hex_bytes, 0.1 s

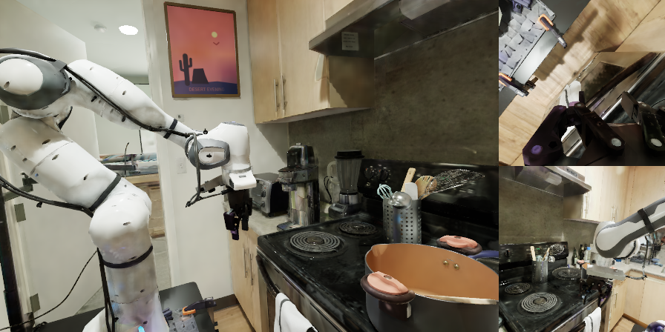R -48 291 765, -3 99 15, 45 -12 88, 58. Camera 461, -1 10 99, 100 7 0

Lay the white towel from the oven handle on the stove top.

75D7D28417E47D889955A
